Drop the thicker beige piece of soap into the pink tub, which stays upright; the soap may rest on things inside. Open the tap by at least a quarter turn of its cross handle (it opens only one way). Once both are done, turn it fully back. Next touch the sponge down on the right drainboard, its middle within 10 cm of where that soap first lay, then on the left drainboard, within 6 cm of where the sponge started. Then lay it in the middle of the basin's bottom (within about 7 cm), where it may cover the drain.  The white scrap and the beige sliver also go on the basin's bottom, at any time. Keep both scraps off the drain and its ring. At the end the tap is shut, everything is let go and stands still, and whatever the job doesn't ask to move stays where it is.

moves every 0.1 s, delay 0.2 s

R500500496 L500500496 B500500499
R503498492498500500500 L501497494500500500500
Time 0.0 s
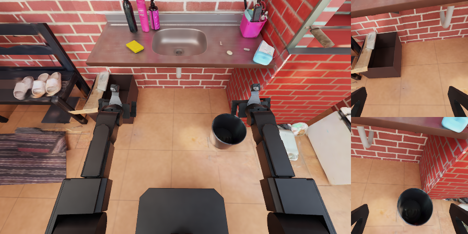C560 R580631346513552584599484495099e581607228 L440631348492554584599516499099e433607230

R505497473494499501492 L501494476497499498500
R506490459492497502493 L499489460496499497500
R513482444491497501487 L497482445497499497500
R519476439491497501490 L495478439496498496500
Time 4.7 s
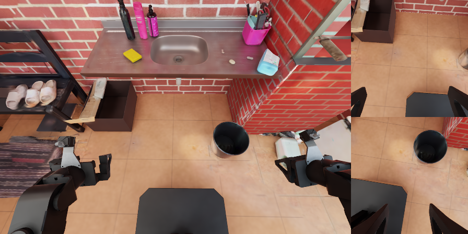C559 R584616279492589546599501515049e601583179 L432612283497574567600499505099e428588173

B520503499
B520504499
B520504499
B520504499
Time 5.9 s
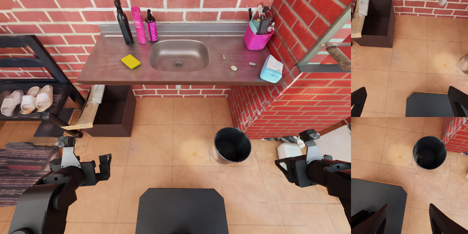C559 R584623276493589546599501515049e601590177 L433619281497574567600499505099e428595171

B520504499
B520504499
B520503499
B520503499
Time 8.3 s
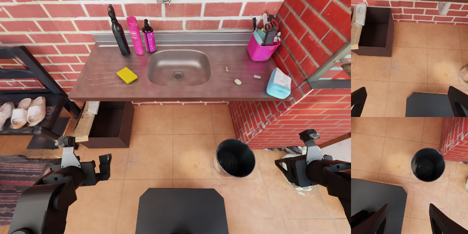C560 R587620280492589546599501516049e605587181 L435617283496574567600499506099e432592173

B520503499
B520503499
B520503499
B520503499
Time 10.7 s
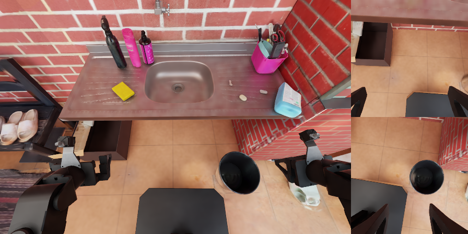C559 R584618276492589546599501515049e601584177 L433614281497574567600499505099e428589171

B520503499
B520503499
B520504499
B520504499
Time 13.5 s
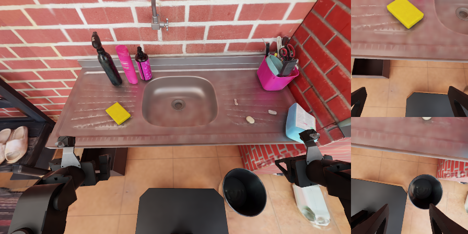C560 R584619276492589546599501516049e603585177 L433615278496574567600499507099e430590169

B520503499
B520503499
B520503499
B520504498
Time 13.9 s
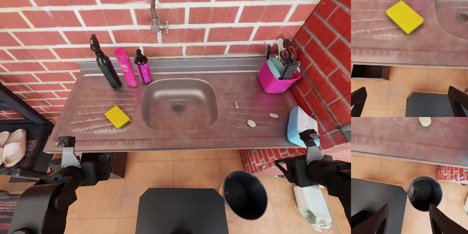C560 R585618278492589546599501516049e603585178 L433615281496574567600499506099e430590171

B520504499
B520504499
B520503499
B520503499
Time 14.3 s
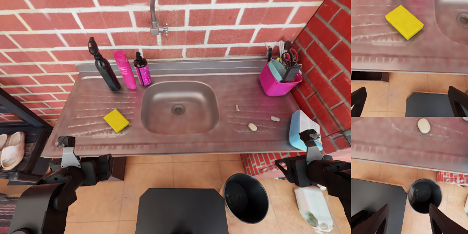C560 R587617278492589546599501516049e605584178 L435614281496574567600499506099e432589171

B520503499
B520503499
B520503499
B519503499
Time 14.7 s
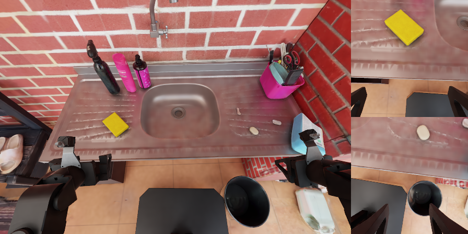C559 R584618278492589546599501516049e602585179 L432615280496574567600499507099e429590171

B519503499
B519504498
B520504499
B520504499
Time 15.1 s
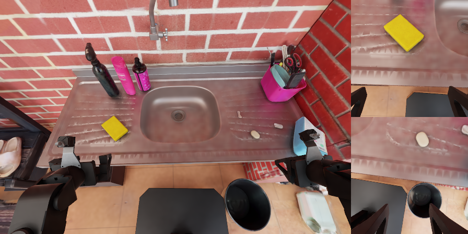C558 R585612284492589546599501516049e602579184 L433609288497574567600499506099e429584178

B520503499
B520503499
B520503499
B520503499
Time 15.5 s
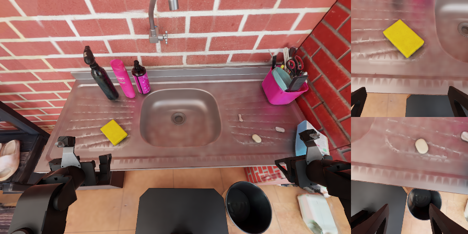C559 R582617277492589546599501516049e600584178 L430613280496574567600499507099e427589170

B520503499
B520503499
B520503499
B520504499
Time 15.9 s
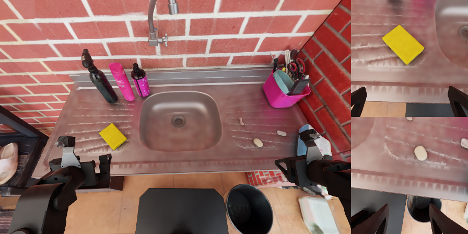C559 R585617280492589546599501516049e603584181 L434614283496574567600499506099e431589173

B520504498
B520504499
B520503499
B520503499
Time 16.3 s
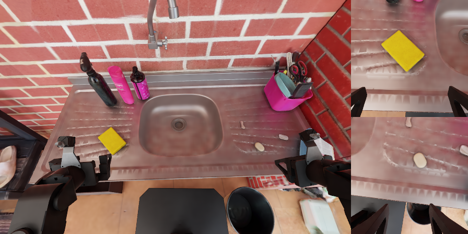C559 R586617278492589546599501516049e604584179 L434614281496574567600499506099e431589171

B520503499
B520503499
B520503499
B520503499
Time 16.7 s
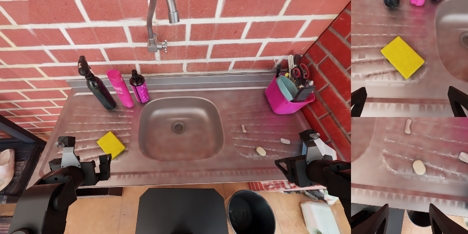C560 R585618276492589546599501516049e603585177 L434614279496574567600499506099e431590169

B519503499
B519504499
B519504499
B520504499
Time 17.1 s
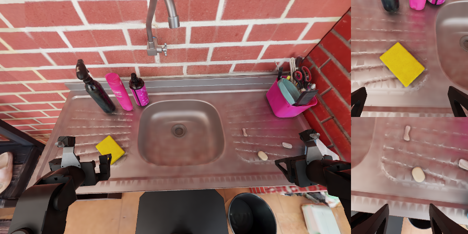C559 R587618279492589546599501516049e605585179 L435615282496574567600499506099e432590173

B520503498
B520503499
B520503499
B520503499
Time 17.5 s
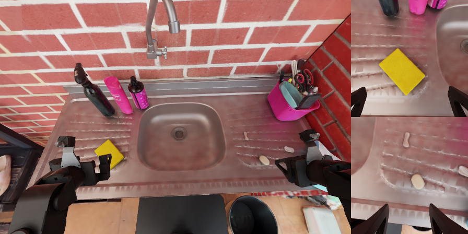C559 R586616280492589546599501516049e604583180 L434612282496574567600499507099e431588173

B515503499
B510502499
B505502499
hold
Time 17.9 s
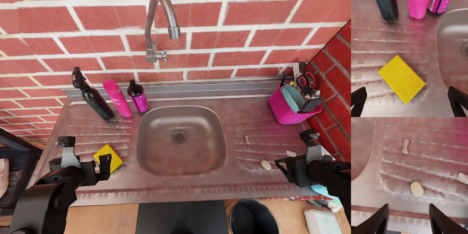C560 R586615276492589546599501516049e604582176 L435612280496574567600499506099e431587169

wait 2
R501504500499498499500
R501507501497496499500
R505524502489489495500
R509539505482483492500
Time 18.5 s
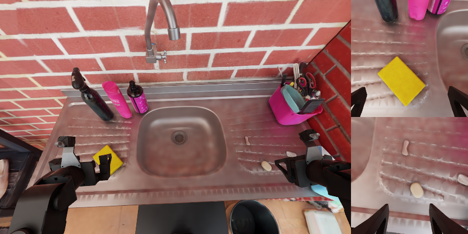C559 R586618278491589545598500518049e608584182 L435614281496574567600499506099e432590171

R514549507478481491500e547487556
R514552506476480491500e544486562
R515544502479482490500
R511535504485489494500
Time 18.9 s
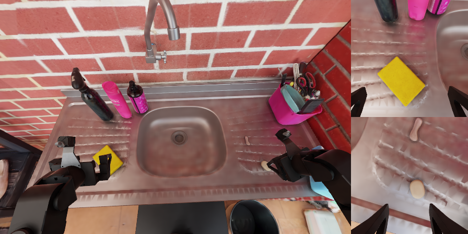C559 R588634279493599516588498547049e618582196 L435614281496574567600499506099e432590171

R507522500490494496500e514492528
R508512500495498497500e516487521
R509504499498497497500
R503503500
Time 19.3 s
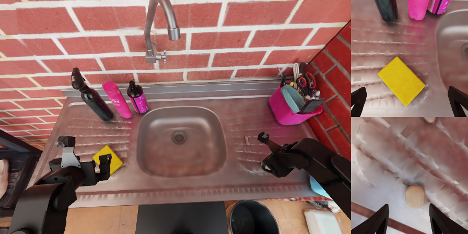C559 R590643280499600501582500557049e625580209 L435614281496574567600499506099e432590171

R502502501
R503502501
R503502501
R503502501
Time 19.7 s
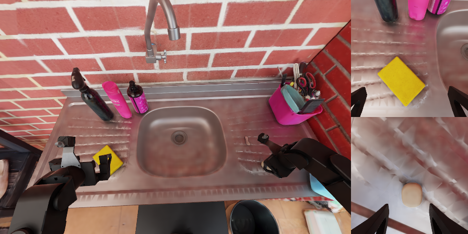C559 R590644280499600501582500558049e627578211 L435614281496574567600499506099e432590171

R502501501
hold
hold
hold
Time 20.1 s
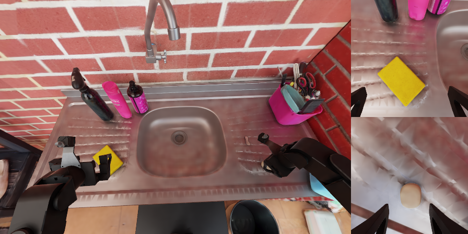C559 R591644280499600500582500557049e627578211 L435614281496574567600499506099e432590171

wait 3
R501504501499500501500
R501507501498500502500
R502511501
R501514500e506495511
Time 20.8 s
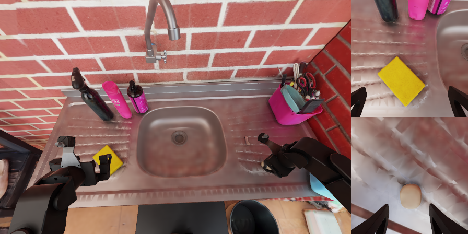C559 R591645280498600499582502557049e628578213 L435614281496574567600499506099e432590171

R500512499e507494511
R503508497
R501507500
R500507500
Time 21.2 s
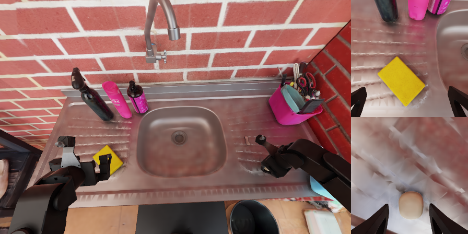C559 R591649280497600498582503558049e629576215 L435614281496574567600499506099e432590171

R498507499e502499506
R496507497e502498506
R496508496499500500469
R497508495498500500469
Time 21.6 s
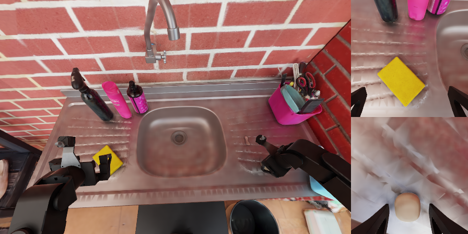C559 R592650280498600499582502558048e630576216 L435614281496574567600499506099e432590171

R495507493498499500482
R495506492498499501491
R495506492498499501491e501499502
R494506492498499501491e501499502
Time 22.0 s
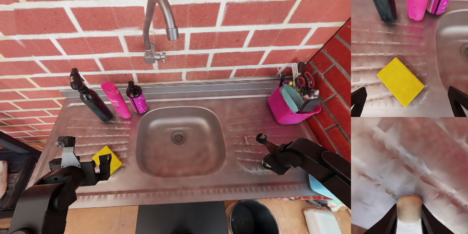C559 R592650282499600500583501556027e630575218 L435614281496574567600499506099e432590171

R494506492
R496506493
R496506492
R496506493
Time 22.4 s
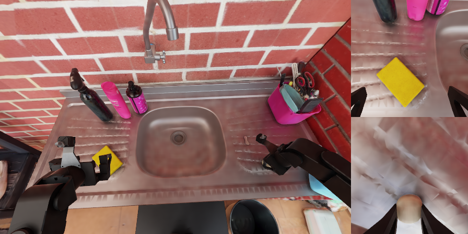C559 R592650282499600500582501557027e632573219 L435614281496574567600499506099e432590171

R496506493
R496506493
R496506493
R496506493
R496506492
R496506492
R496506492
R496502493
R496499493
R500485497501496499490
R504472501503491498490
R516452512508484495490e527459509
R524440521511481492490e531447513
R530435528512478490490
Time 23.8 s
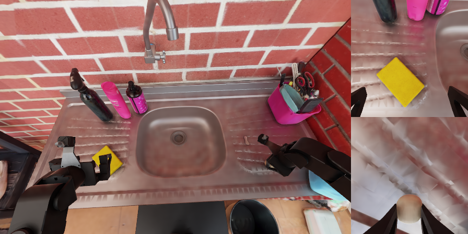C559 R596642281502600501576498565027e636566220 L435614281496574567600499506099e432590171

R526437531513477492490
R534444536514478492490
R541448541514478490490
R549458545513480489490
